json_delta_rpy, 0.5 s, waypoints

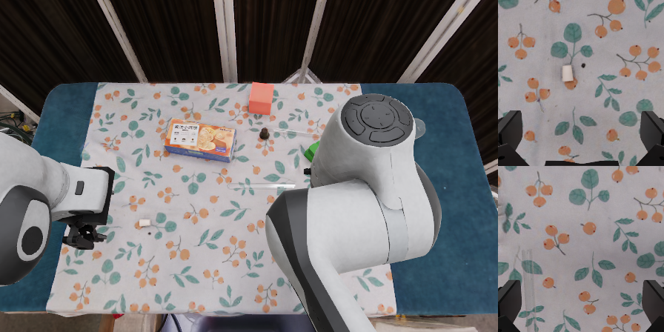R 397 -164 263, 1 -6 -100, -100 -1 -1, 85. L 360 277 241, 1 -5 -100, -100 -2 -1, 85. Camera 235 -23 852, 36 1 -93, 2 -100 0

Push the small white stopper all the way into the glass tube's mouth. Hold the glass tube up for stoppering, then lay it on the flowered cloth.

{"right": {"position": {"x": 103.7, "y": 116.5, "z": -178.0}, "rotation": {"roll": -18.1, "pitch": 1.1, "yaw": 0.7}}, "left": {"position": {"x": 24.7, "y": 26.8, "z": -153.6}, "rotation": {"roll": -12.9, "pitch": 0.1, "yaw": 0.6}}}
